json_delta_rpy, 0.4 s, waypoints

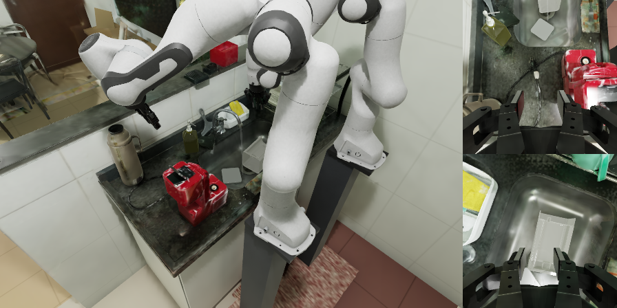R 453 -141 212, 3 -17 -98, -94 -34 3, 34. L 445 430 416, 0 -34 -94, -100 0 0, 40. Camera -295 760 1007, 52 -49 -70, -69 -72 0

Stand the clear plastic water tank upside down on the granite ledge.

{"right": {"position": {"x": 13.0, "y": -54.8, "z": -179.3}, "rotation": {"roll": -3.2, "pitch": -3.1, "yaw": -11.9}}, "left": {"rotation": {"roll": 0.1, "pitch": 0.0, "yaw": 0.0}}}
